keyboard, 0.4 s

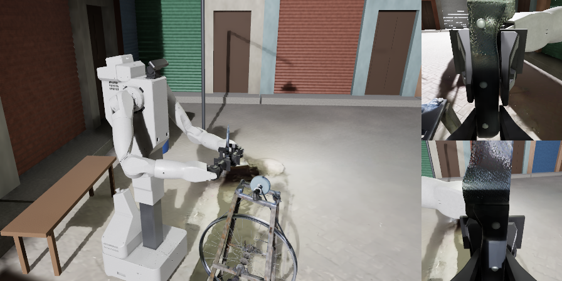R 100 761 1756, 39 1 92, 92 0 -39, 21. L 101 795 1758, -40 0 -92, -92 0 40, 21. Base. Camera 1840, 0 34 94, 100 0 0

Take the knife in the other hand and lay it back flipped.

R> a1 r3 w2 z23 L> d1 f2 s4 q1 x21
